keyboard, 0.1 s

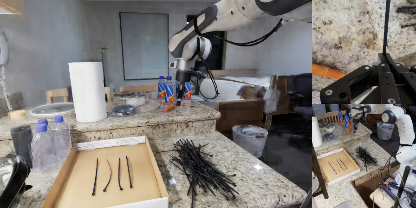R 112 208 844, -16 99 1, -15 -1 -99, 4. Camera 394, -1 24 97, 100 2 0

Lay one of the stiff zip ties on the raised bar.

> a3 f7 w8 q5 l1 x3
